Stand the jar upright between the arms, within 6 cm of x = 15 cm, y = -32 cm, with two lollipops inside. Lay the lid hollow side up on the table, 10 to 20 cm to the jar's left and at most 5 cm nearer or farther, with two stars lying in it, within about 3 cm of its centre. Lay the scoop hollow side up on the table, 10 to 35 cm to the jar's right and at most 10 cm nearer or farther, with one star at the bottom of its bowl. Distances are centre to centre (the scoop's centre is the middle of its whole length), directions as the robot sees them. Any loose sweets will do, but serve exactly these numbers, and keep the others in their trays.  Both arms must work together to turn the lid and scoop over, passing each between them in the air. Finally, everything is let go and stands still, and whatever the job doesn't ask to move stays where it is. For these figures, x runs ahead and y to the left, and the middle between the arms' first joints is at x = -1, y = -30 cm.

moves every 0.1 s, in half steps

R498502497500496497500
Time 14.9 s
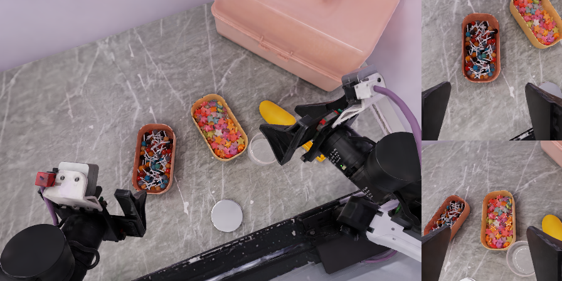C577 R530616290442528576581531550086 L457625257514557581599487492085

R498504494502492496500
R493510488503484490500
R491516482505476483500
R487526474507464477500
R487530470509458473500
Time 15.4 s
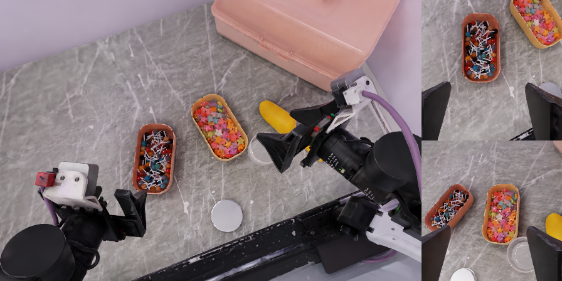C577 R528618287434531569576527560086 L457625257514557581599487492085

R487534467509454470500
R484536464509450470500
R483538462509448470500
R483538462511448469500
R482542461511446469500
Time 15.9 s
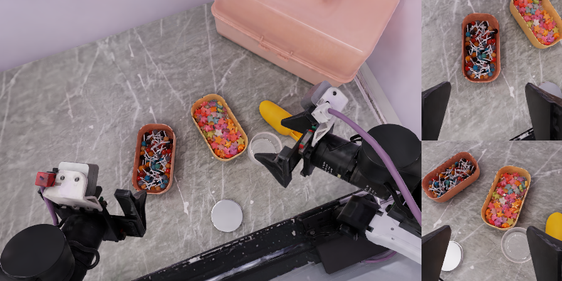C577 R525624281424541551560513579086 L457625257514557581599487492085

R484544460512446470500
R485546461512446473500
R486548460512446473500
R486552460512446473500
R485558458512446473500
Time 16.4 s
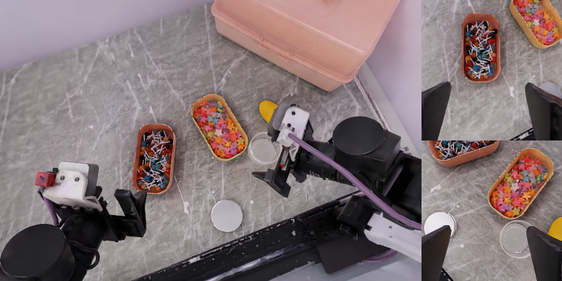C577 R522634275421553530536501593086 L457625257514557581599487492085

R485562458512446473500
R486562455512444473500
R487558457512446473500
R488558459510446474500
R490558457510446474500
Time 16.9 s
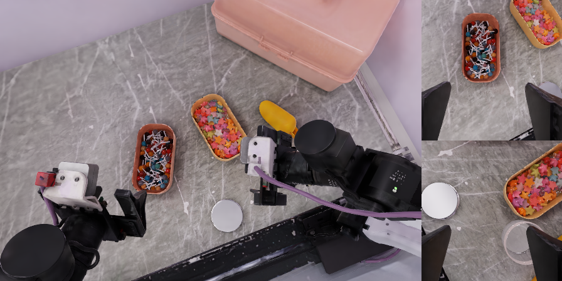C577 R519645268425566509506493600086 L457625257514557581599487492085

R491558459510446474500
R491558459510446474500
R491558459509446475500
R492556461509446475500
R489552460507446477500
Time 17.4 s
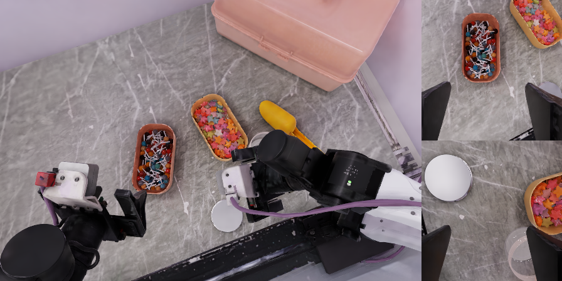C577 R517657261439579491474491596086 L457625257514557581599487492085

R489550460507446477500
R488546461508446478500
R482546461508452484500
R482544464506458488500
R483534472505470493500
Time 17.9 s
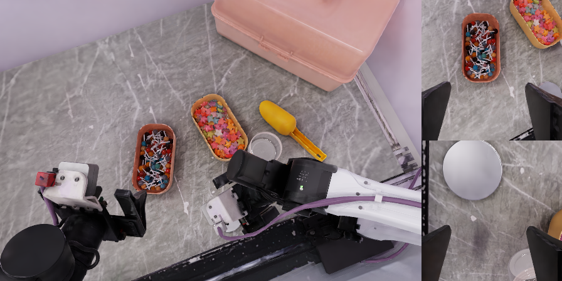C577 R515670253457587477447496585086 L457625257514557581599488492085

R481530482506480498500
R482526486505486503500
R485530487504490502500
R490532487503492500500
R490526490504494499500
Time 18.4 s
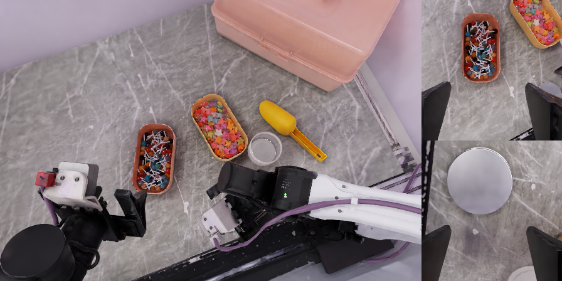C577 R513675250460588475441496581086 L457625257514557581599488492085

R492516493
R493514495
R496516495
R498520494
R498522491
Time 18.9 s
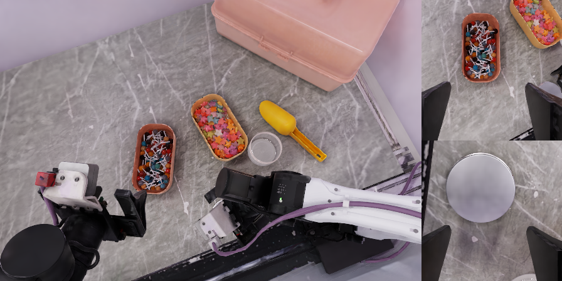C577 R512678248460588476440494580086 L457625257514557581599488492085

R497516492
R498510497
R497506500
R500504500
R502504499
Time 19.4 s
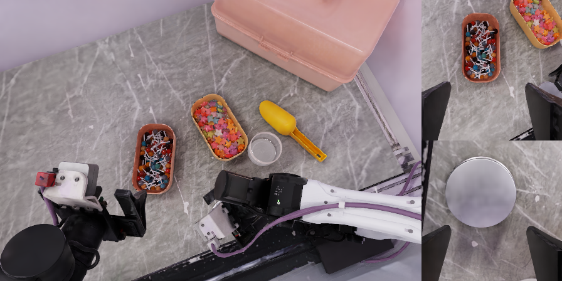C577 R511679248459588476440494580086 L457625257514557581599488492085

R502504499
R502504499
R502504499
hold
hold
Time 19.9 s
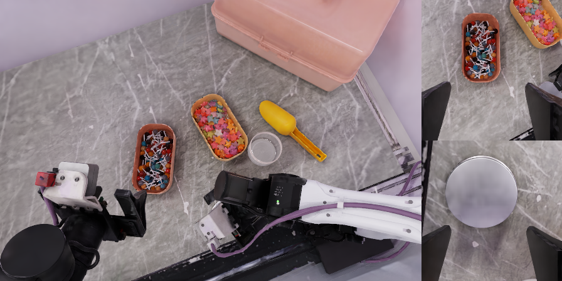C577 R512680248460589476440494580086 L457625257514557581599488492085

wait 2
R503506500
R504512499499500496500
R509524498498500491500
R509532498497500487500
R506524498498500491500
R498518494499500493500
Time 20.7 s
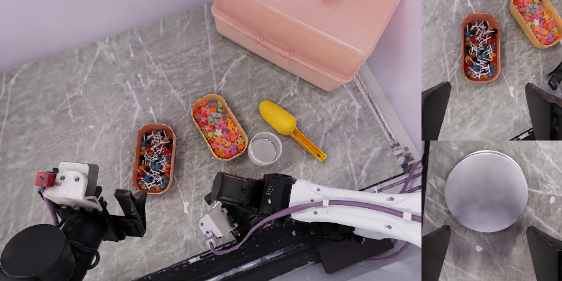C577 R513684247466591475440499580086 L457625257514557581599488492085

R493512491
R486508488
R481504489
R478498492
R478496494
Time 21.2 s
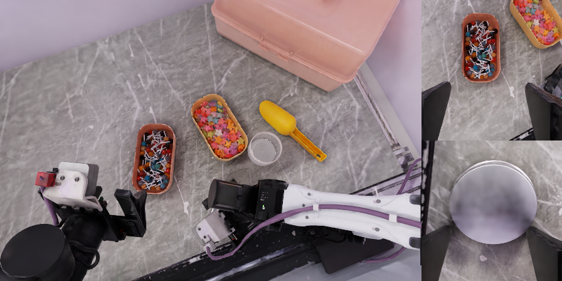C577 R513687245468591475439500579086 L457625257514557581599488492085

R475494494
R474494493
R478494494
R482494496
R487494500
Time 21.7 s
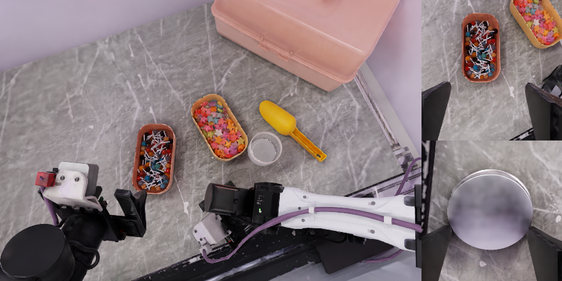C577 R511687244467591476440500580086 L457625257514557581599488492085

R487494500
R487494500
R487494500
R490494500
R493494501
R494494499
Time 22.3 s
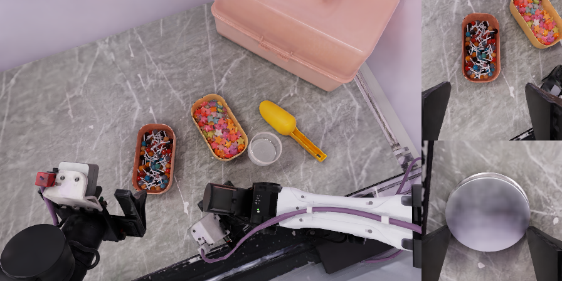C577 R510687244467591476440500580086 L457625257514557581599488492085

R494494499
R496496498
R497496500
hold
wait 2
R502500499499500498474
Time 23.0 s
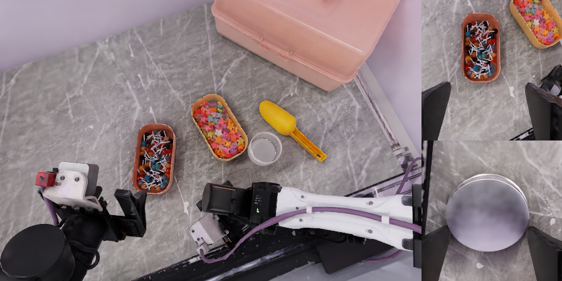C577 R509686244466591476440499580084 L457625257514557581599488492085

R502500499499500498474
R502500499499500498478
R503500498499500498478
R504502499499500498478
R504502499
R504502499
R504502499
R504502499
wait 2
R500494500501500502490 L500502500498500497460
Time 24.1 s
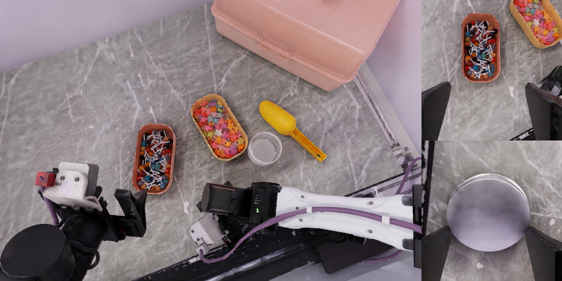C577 R509686244466591475440499580083 L457625257514557581599488492080

R496486501501500504490 L502504499497498492460
R488468501499502511490 L500510497492496483460
R481452502496504518490 L500514497486494475479
R473438501490512523490 L501520494480490465484
R466428501483518526490 L504526492477490457494
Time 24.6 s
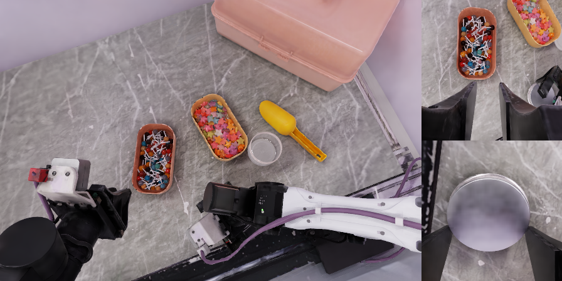C577 R508682243462589474441499581083 L457627257517560578597478497027

R464434503473528521490 L510524490475490451500
R464440503465532517490 L513524487473490450500
R463446498458534515490 L516526488472490448500
R462446497455536514490 L519526485471492447500
R459442494455536517490 L517526486472492445500
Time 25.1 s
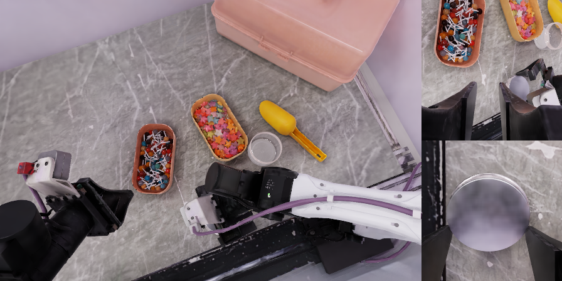C577 R504675244452580465459515590083 L456632256527565571587453510027

R455440494455536520490 L517522486472492445500
R452438497455536520490 L519522485474492444500
R450438498456536522490 L520518487475492446500
R453442499456536522490 L520516487475492446500
R455446497456536522490 L519512488475492446500
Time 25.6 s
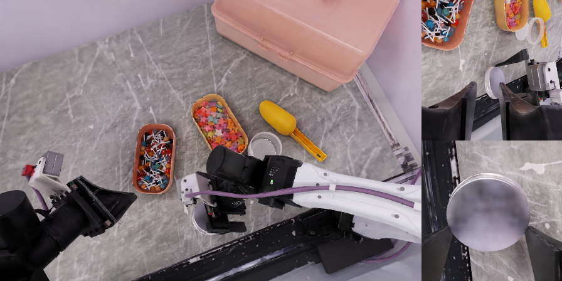C577 R498669243440568458479538590083 L457637254541566563569432526027

R460454498455536520490 L517512489475492446500
R463462498455536517490 L515512490477492444500
R462462500456536519490 L517510492477492444500
R460462501458538520490 L515506493480492445500
R458462502456538522490 L515504496480490445500
